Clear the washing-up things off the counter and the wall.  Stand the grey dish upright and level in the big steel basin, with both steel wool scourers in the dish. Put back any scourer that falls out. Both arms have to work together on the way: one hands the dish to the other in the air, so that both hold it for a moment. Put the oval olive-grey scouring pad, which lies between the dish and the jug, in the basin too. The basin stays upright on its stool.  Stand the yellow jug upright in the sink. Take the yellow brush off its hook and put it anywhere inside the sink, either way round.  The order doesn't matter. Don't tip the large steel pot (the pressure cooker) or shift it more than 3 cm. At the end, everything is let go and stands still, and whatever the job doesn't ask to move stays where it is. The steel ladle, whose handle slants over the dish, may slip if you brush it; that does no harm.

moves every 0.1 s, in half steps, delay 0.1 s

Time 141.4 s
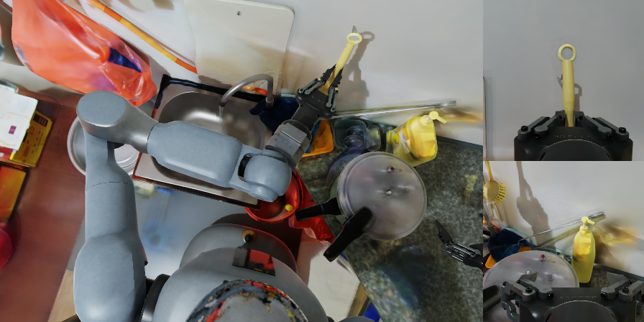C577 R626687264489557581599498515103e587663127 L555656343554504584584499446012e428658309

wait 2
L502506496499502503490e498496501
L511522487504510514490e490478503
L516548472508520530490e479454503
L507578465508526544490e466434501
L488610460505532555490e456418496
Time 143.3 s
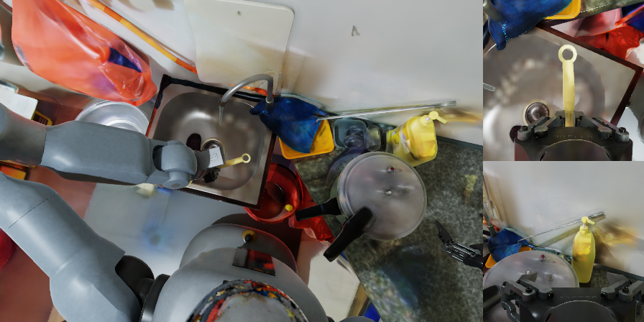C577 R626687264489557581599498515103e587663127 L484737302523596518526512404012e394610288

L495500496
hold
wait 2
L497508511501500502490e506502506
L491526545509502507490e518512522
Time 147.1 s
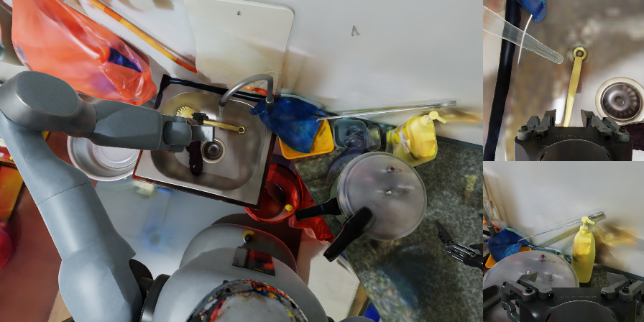C577 R626687264489557581599498515103e587663127 L471764347520589541498542409039e406622301

L439412511485486479500
L438412518488486479500
L434416523487488482500
L431416529487486482500
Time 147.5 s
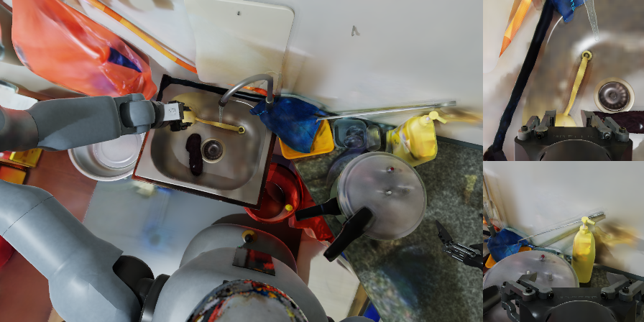C577 R626687264489557581599498515103e587663127 L458746347531590531512529405039e389612284

L439430531492488486493
L451448527496490489493
L473472514499494494495
L488492507
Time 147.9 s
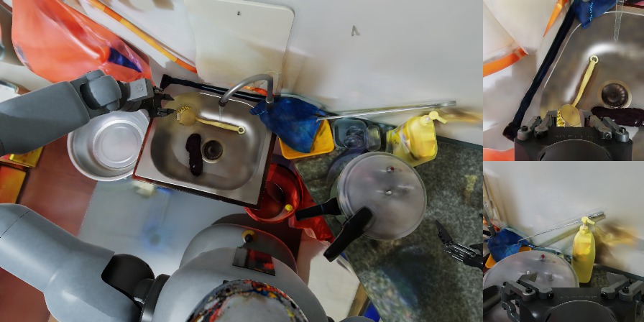C577 R626687264489557581599498515103e587663127 L448733352537589528521521405034e381610273

hold
hold
L498502497
L500502496
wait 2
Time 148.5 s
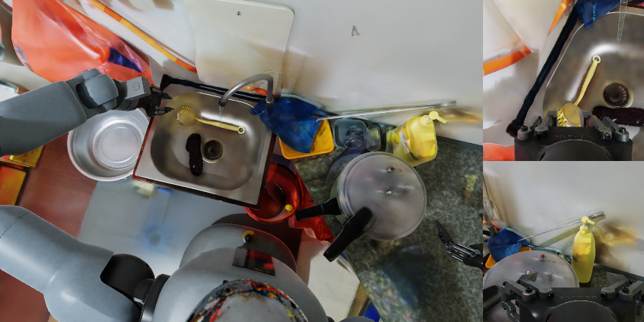C577 R626687264489557581599498515103e588662127 L447733352537588528522521405033e380610272

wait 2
R504500507e508492502
R515498521498500497500e529470506
R528498544497502495500e556444516
R537500566496504493500e578424530
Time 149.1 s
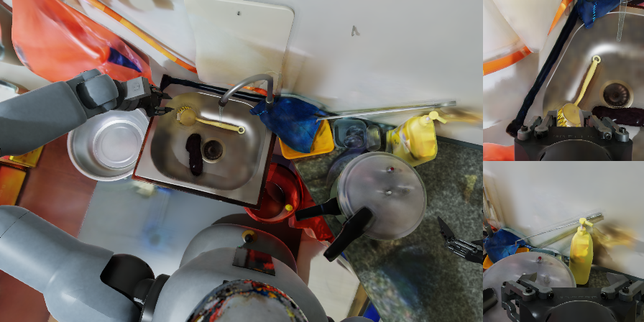C577 R628686268490558581599497515103e592658128 L447733352537588528522521405033e380610272

R535512584492504495500e594412549
R526526599492504498500e602412570
R518546605491506501500e600424587
R506564601490508503500e590440598
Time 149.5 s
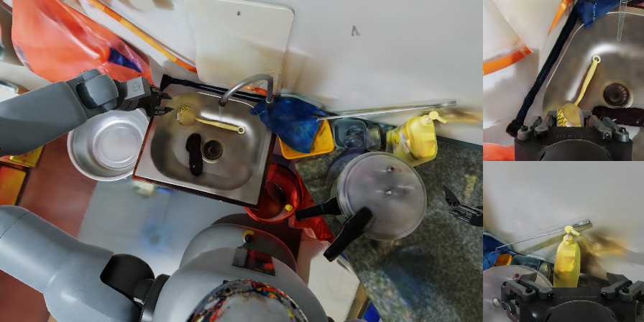C577 R635689287495561579599494510103e611642140 L447733352537588528522521405033e380610272

R496576591490508506500e578458600
R490578573488508507500e562474593
R489568553490508506500e544488574
R491544528495504503500e524496544
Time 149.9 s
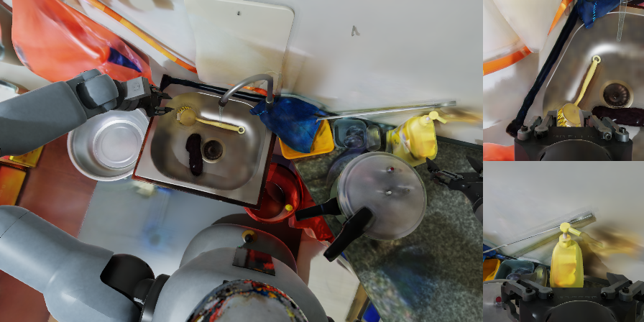C577 R634703305497566575600499504103e626634158 L447733352537588528522521405033e380610272

R496520509e507498517
R501504502
hold
hold
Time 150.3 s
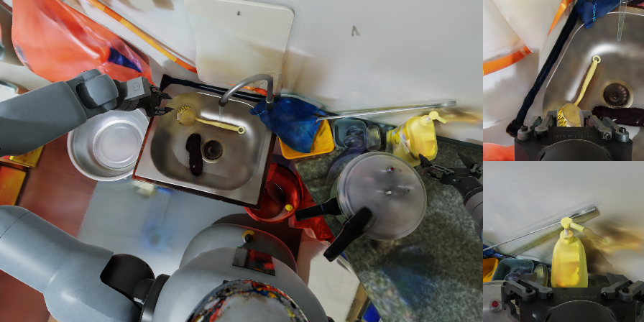C577 R633707307498567574600500503103e629634165 L447733352537588528522521405033e380610272

hold
R502522527e516506530
R505568579e539518593
R497608613e548528641
R496598591e534528620
R503550536e511514554
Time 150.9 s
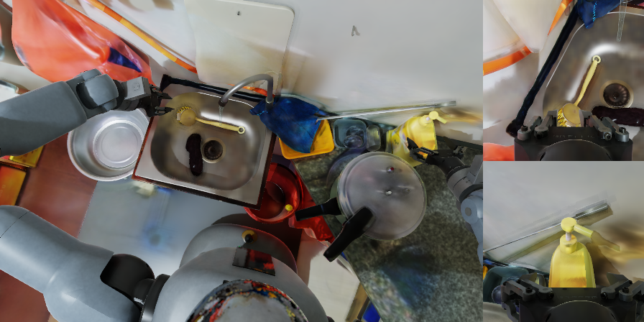C577 R632721324497566575600500504103e635637180 L447733352537588528522521405033e380610272

R511512503
R507496500
R504498500
hold
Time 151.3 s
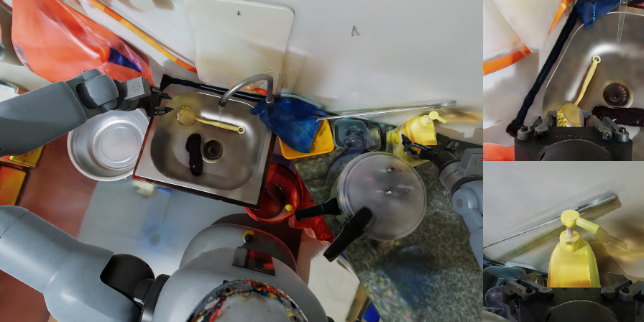C577 R632725327497567574600500504103e636638186 L447733352537588528522521405033e380610272

hold
hold
hold
R500500500500498500460
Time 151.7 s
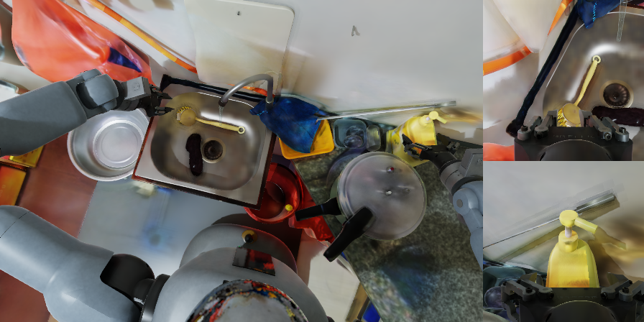C577 R633725327497567574600500503103e636638186 L447733352537588528522521405033e380610272

R500500500500498500460
R500500500500500500465
R498500501500500500483
R498500501500500500487
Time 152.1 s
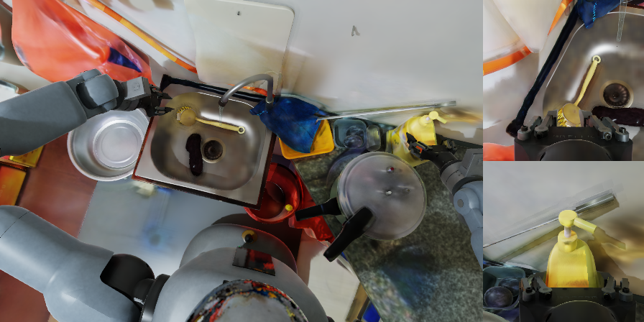C577 R633725327497567574600500504072e636638186 L447733352537588528522521405033e380610272

R498500501500500500487
R500500500500500500487
R503486498
R507474496
R513448495
R515424498
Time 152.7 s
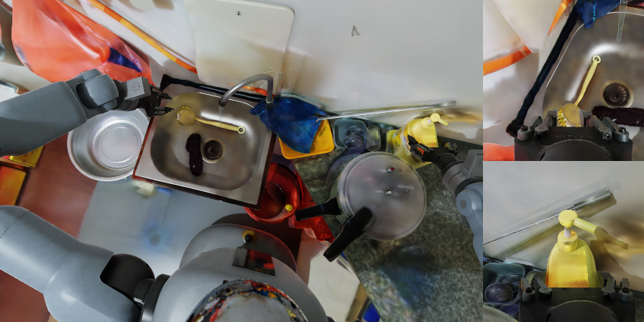C577 R634724324497569572600501503072e636638184 L447733352537588528522521405033e380610272

R516392495509496499490
R513378487512492500490
R513372483514490501490
R507374480516488500490
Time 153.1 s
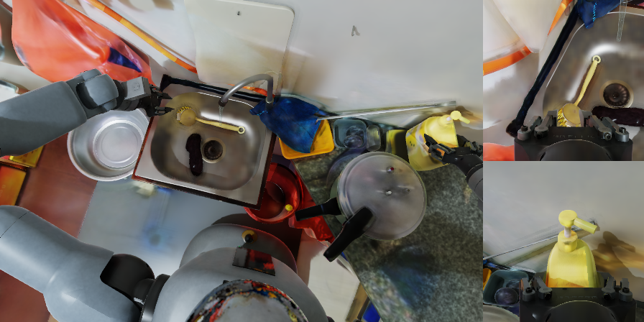C577 R636706320494567574600501507072e633636174 L447733352537588528522521405033e380610272

R501374474516488500490
R497376472516488500490e477516449
R496392477513490499490e482516462
R494410482512492500490
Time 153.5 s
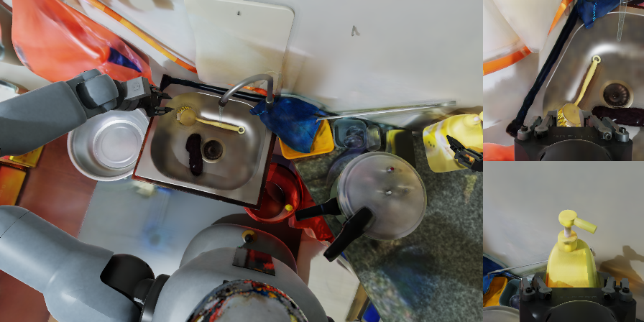C577 R636684313487561578599501516072e629637164 L447733352537588528522521405033e380610272

R493448492507496500490
R499472503
R499486505
R499484505
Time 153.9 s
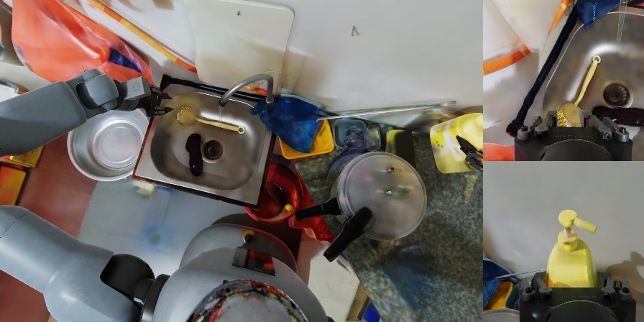C577 R636677311485559579598501518072e628638161 L447733352537588528522521405033e380610272

R499484505
R499484505
R498488504
R498492504
R498496501
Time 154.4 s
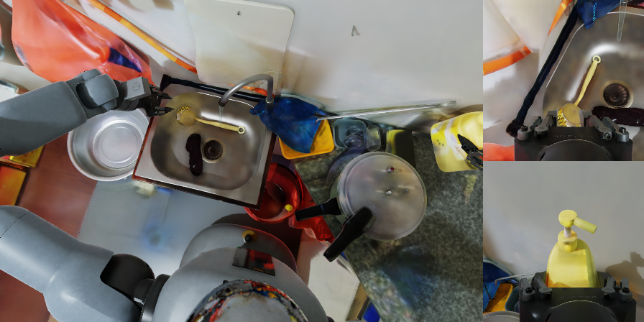C577 R636676311485558580598501518072e628638161 L447733352537588528522521405033e380610272

hold
hold
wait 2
R489502509502498499490e504500507
R455512534499492498490e514498527
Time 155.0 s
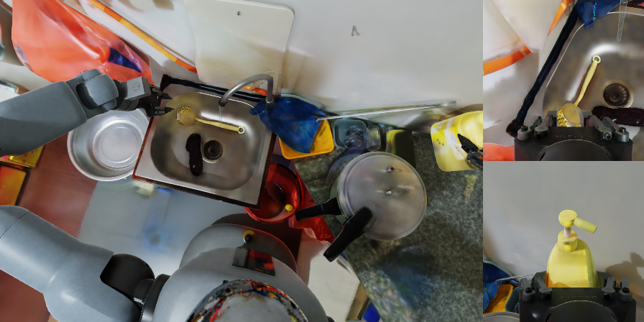C577 R635675311485557581598501518072e628638162 L447733352537588528522521405033e380610272

R402530562497484499490e526496556
R343548581496476500490e535496584
R301564580496472500490e536496604
R266572571494468501490e534500624
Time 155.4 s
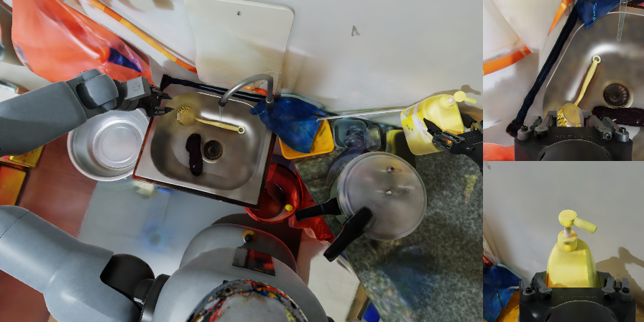C577 R614680325477558578596499529072e633637175 L447733352537588528522521405033e380610272

R233580547492464502490e525504641
R216582515490464503490e514508650
R214582476489464504490e500514653
R226576441489464504490e486518650
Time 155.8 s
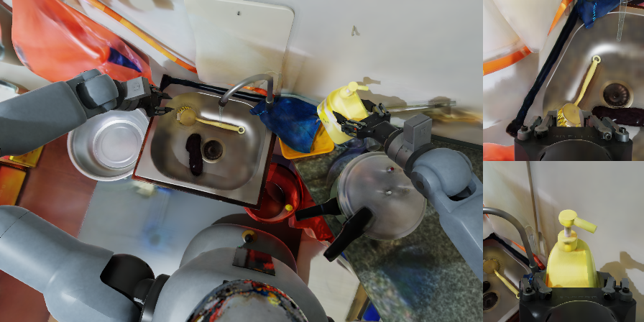C577 R560695334459560568587503550072e637638204 L447733352537588528522521405033e380610272

R250570411486468504490e474522641
R281560393485470502490e465524630
R318550385487472501490e459524612
R361540394491478501490e461520588
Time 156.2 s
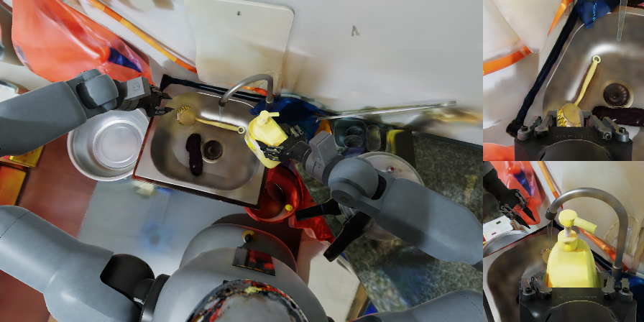C577 R511707317444564552574510566072e632642232 L447733352537588528522521405033e380610272

R404530413493484500490e468518563
R445518442495490499490e480512537
R478510474e492506514
R496506493
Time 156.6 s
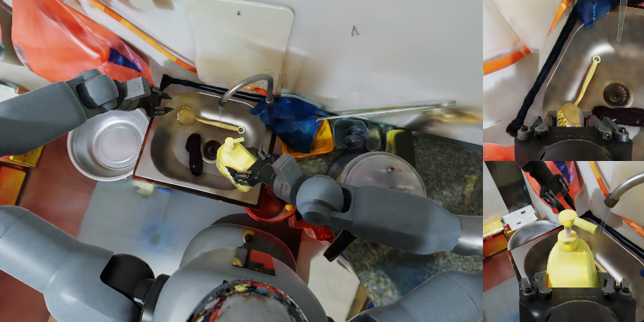C577 R494711303440566544568513572072e626645244 L447733352537588528522521405033e380610272

R500506496
R499506494
R499506494
R499506494
R498504497
hold
